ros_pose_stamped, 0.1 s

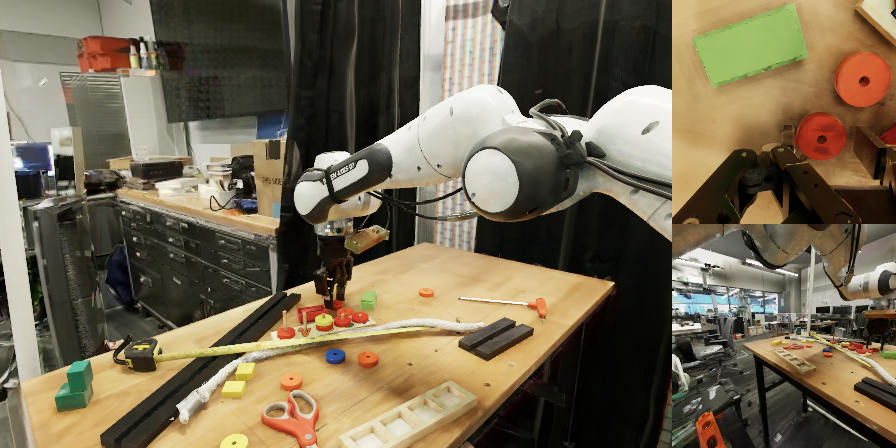R 771 -127 18, 0 0 -100, -26 97 0, 45. Camera 122 471 407, 71 -67 -22, -69 -72 -3
pose: {position: {x: 0.7708, y: -0.1272, z: 0.0181}, orientation: {x: -0.131, y: 0.991, z: -0.002, w: 0.002}}
gripper: {position: 0.0452}

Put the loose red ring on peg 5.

pose: {position: {x: 0.7752, y: -0.1283, z: 0.0130}, orientation: {x: -0.133, y: 0.991, z: -0.002, w: 0.004}}
gripper: {position: 0.0454}
